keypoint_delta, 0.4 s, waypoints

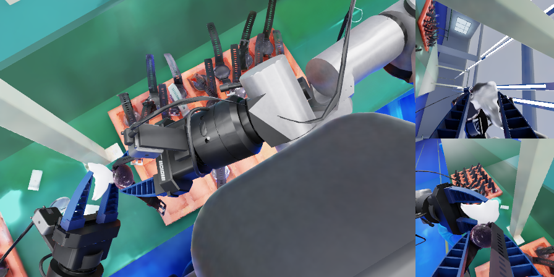R -135 585 71, -83 49 -24, -19 16 97, 45. L -174 572 63, 29 -31 91, -48 -87 -14, 44. Camera 897, 0 97 22, 100 0 0

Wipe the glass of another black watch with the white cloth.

R501501500494509543510495457 L500500500521538506479462494
